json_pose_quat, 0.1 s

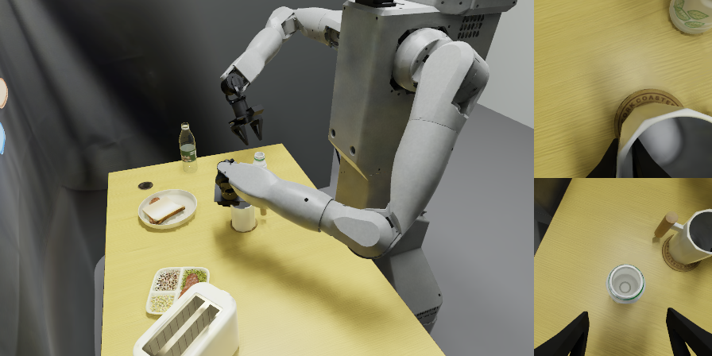R 353 -249 243, -20 53 -82, 94 34 0, 60. L 481 -96 94, -15 -43 -89, -95 32 0, 11. Camera 691 841 854, -28 -78 -56, -94 34 0
{"right": {"position": [0.353, -0.249, 0.243], "rotation": [0.246, -0.547, -0.782, -0.170], "gripper": 0.060}, "left": {"position": [0.481, -0.096, 0.094], "rotation": [0.190, 0.566, -0.790, 0.137], "gripper": 0.011}}

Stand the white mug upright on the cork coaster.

{"left": {"position": [0.478, -0.099, 0.093], "rotation": [0.197, 0.558, -0.794, 0.138], "gripper": 0.000}}
